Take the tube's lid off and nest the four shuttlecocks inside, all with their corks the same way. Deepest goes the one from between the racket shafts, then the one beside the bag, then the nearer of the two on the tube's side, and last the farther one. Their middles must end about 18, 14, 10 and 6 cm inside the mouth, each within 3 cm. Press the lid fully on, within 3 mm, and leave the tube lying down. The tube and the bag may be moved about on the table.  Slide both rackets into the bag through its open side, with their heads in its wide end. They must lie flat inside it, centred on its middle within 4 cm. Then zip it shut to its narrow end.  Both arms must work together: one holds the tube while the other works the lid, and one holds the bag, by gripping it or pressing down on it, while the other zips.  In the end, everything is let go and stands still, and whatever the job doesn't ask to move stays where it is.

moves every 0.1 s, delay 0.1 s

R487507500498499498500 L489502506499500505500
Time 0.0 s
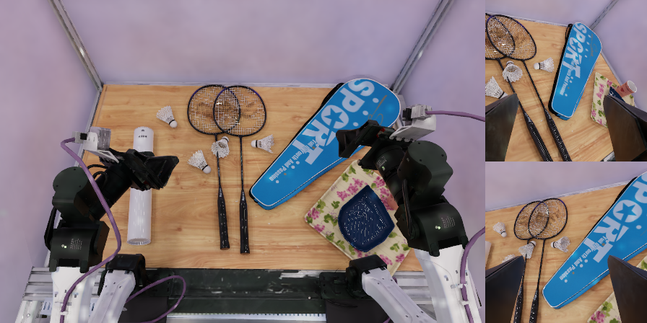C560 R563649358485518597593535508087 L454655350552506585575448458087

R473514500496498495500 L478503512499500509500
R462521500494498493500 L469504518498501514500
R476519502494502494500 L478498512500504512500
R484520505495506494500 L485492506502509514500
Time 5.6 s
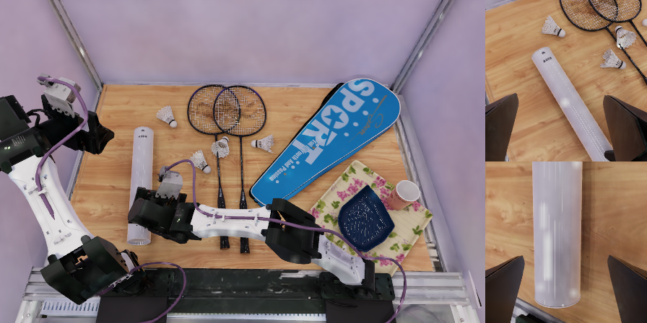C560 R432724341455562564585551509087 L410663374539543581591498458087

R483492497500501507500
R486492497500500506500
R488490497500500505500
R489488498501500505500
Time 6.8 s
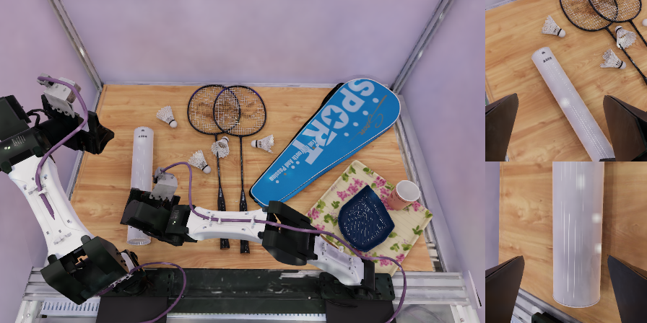C560 R427722340452560564582557509087 L410663374539543581591498458087

R502501502
R502501502
R502501502
R501501502
R501501502
R501501502
R501501501
R495513505
R490524508
R489524508
R488524507500498500500
R489515508
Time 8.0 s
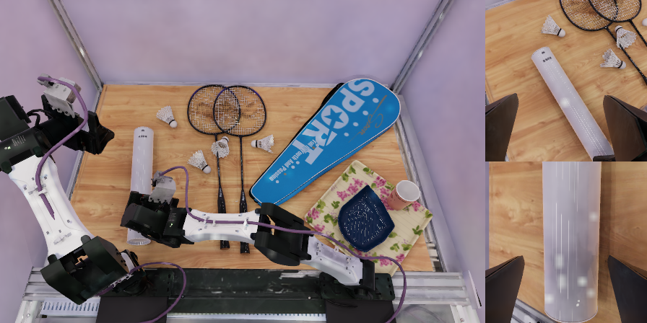C560 R425732340454562564584554509087 L410663374539543581591498458087

R485506510501498504500
R486502510500498504500
R489503510500498503500
R492504509
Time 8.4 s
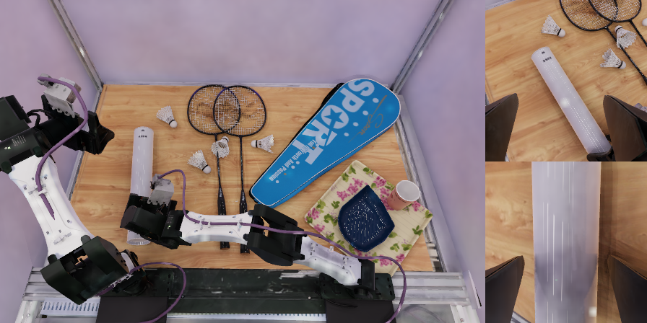C560 R422735342453560564583556509087 L410663374539543581591498458087

R492503508
R492503508
R493506508
R494508507499497500500
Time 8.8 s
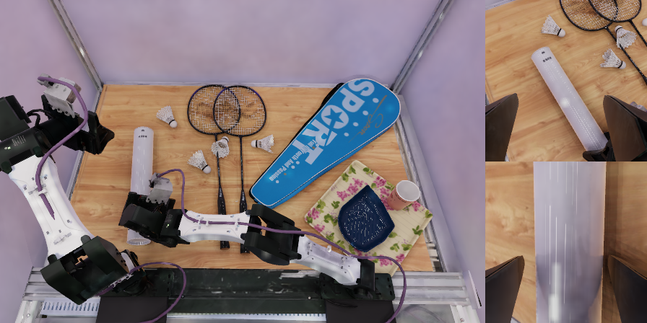C560 R420736344452559565582557509087 L410663374539543581591498458087

R496509506499497499500
R498509504498497498500
R500509502498497498500
R501509501498497497500
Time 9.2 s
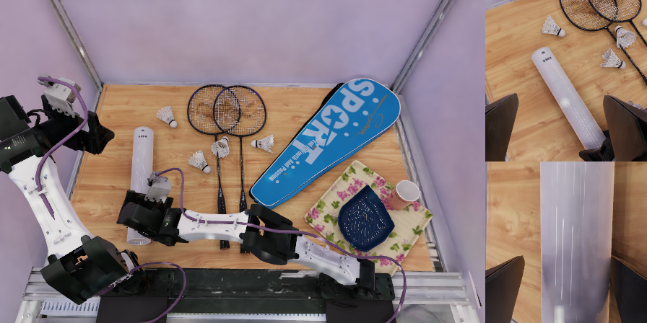C560 R419735345451557566581558510087 L410663374539543581591498458087

R502510501498497497500
R503510501498497497500
R503509501498497497500
R503509501498498497500
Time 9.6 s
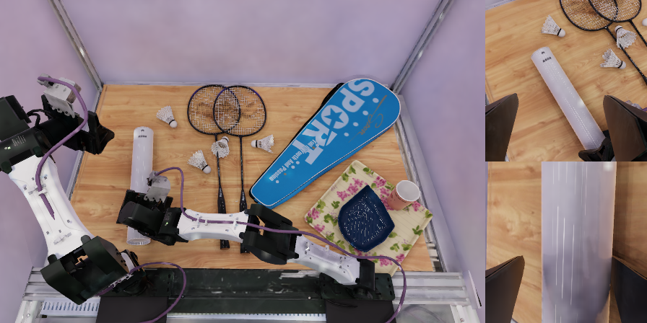C560 R418735345450557565580558510087 L410663374539543581591498458087

R503509500498499497500
R504509500
R504509499
R505509499
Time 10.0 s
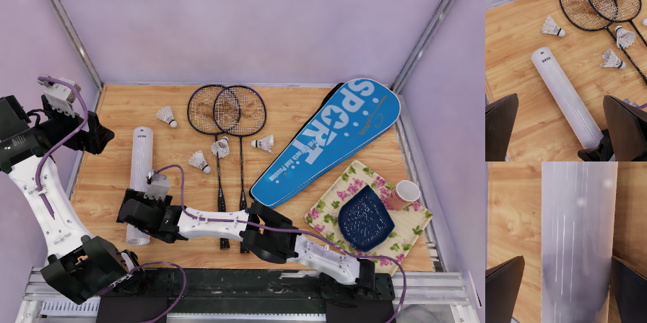C560 R418735346449558563580559511087 L410663374539543581591498458087

R504509498
R504508498
R504508499499500497460
R504508499499500498460
R502505498500500499467
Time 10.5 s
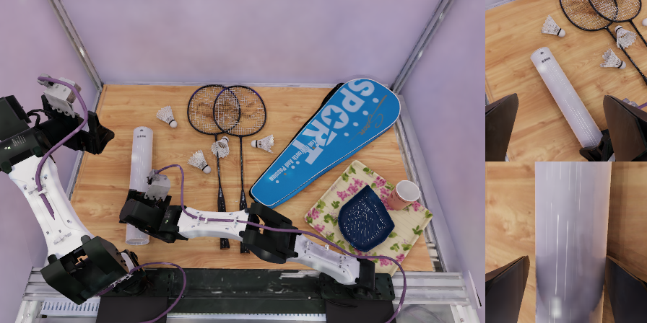C560 R419737346450559563581557511070 L410663374539543581591498458087

R500501498500500500480
R500501498500500500480
R500501498500500500480
R500501498
R500501498
R500501498
R500501498
R500501498
R500501498
R500501498
R500501498
R500501498
R500501498
R500501498
R500501498
R500501498
R501486498503500501490
R500471499506500501490
R501468499506500501490
R505454500510499500490
R510440502513498499490
R512434503514498499490
